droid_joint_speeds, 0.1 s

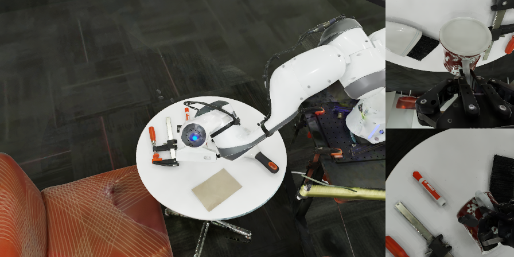R joints 35 52 -31 -85 -18 116 121, 666 -9 146, -9 -67 -74, 99 -16 2, 13. Camera 758 829 1173, -6 -63 -77, -99 10 -1

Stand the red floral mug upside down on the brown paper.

[-0.25, -0.43, 0.21, -0.48, 0.39, 0.52, -0.39, 1.00]
